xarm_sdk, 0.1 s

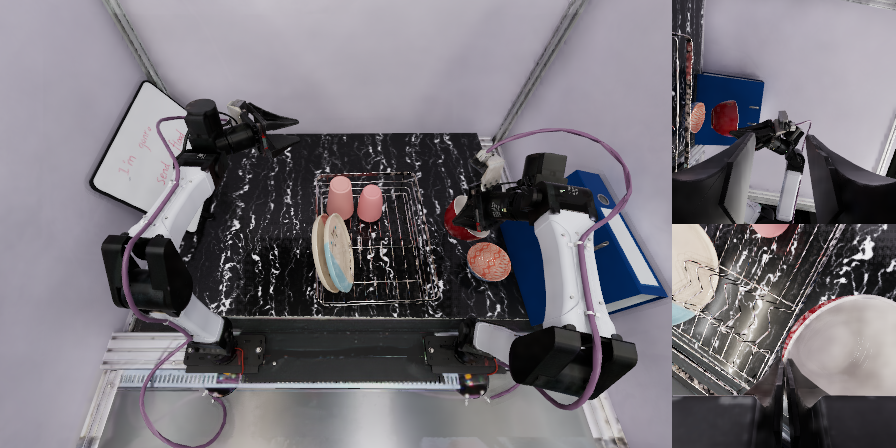R 258 -267 233, 50 53 -69, 50 -82 -27, 3. L 424 120 356, 55 -83 -11, 17 -2 98, 42. Camera -120 11 854, 51 1 -86, 0 -100 -1
right.set_servo_cartesian([258.2, -267.0, 232.5, -158.3, -42.4, 16.0])
right.set_gripper_position(28)
left.set_servo_cartesian([423.8, 120.2, 355.6, 96.6, 7.6, 34.3])
left.set_gripper_position(414)

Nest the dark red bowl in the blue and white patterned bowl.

right.set_servo_cartesian([232.9, -297.4, 198.0, -169.6, -38.6, 26.8])
right.set_gripper_position(0)
left.set_servo_cartesian([427.1, 121.7, 354.5, 96.7, 8.7, 32.5])
left.set_gripper_position(410)
